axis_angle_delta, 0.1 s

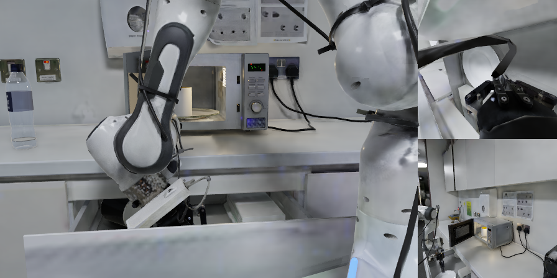R 367 130 -174, -19 -58 -79, 25 75 -61, 13. Camera -352 425 214, 90 -39 -18, -40 -92 -1

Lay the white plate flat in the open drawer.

position: 0.1 0.1 0.3; rotation: 0.67 0.33 0.67 0.3; gripper: 0.0
